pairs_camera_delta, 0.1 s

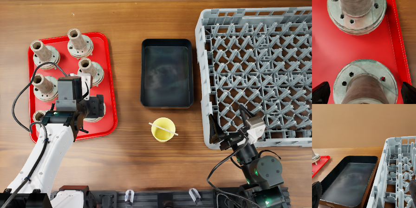R 200 27 739, -34 -88 32, 93 -27 26, 95. L -221 -9 856, 0 -22 98, 100 1 1, 77. Camera 909, 0 -30 -95

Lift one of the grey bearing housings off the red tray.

R: position x=+0 y=+0 z=+0 | L: position x=-1 y=+14 z=+15 rotation rx=-1.3 ry=+0.3 rz=-0.5 grip=-1
